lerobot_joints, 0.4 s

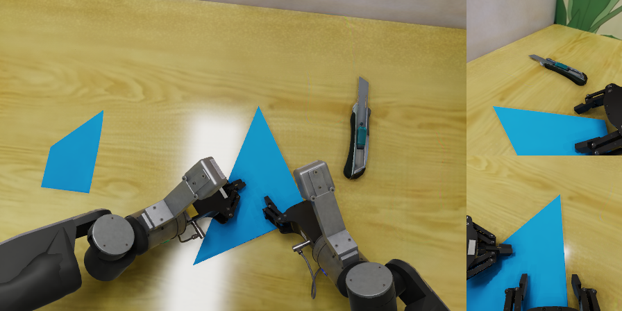R joints -9 33 -37 -116 37 38 -18, 351 -42 17, 58 42 -70, 50 -86 -10, 60. L joints -19 52 71 -106 -42 9 7, 361 42 11, 53 -63 -57, -77 -64 0, 0. Camera 163 26 981, 25 3 -97, 12 -99 0
{"right_j1.pos": -9.3, "right_j2.pos": 33.4, "right_j3.pos": -37.0, "right_j4.pos": -115.9, "right_j5.pos": 36.9, "right_j6.pos": 38.2, "right_j7.pos": -17.8, "right_grip.pos": 85, "left_j1.pos": -19.0, "left_j2.pos": 51.9, "left_j3.pos": 71.4, "left_j4.pos": -105.7, "left_j5.pos": -41.5, "left_j6.pos": 8.7, "left_j7.pos": 6.9, "left_grip.pos": 0}

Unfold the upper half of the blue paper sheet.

{"right_j1.pos": -10.1, "right_j2.pos": 32.6, "right_j3.pos": -37.5, "right_j4.pos": -117.8, "right_j5.pos": 36.9, "right_j6.pos": 40.0, "right_j7.pos": -19.5, "right_grip.pos": 85, "left_j1.pos": -19.0, "left_j2.pos": 52.0, "left_j3.pos": 71.5, "left_j4.pos": -105.6, "left_j5.pos": -41.6, "left_j6.pos": 9.1, "left_j7.pos": 6.9, "left_grip.pos": 0}
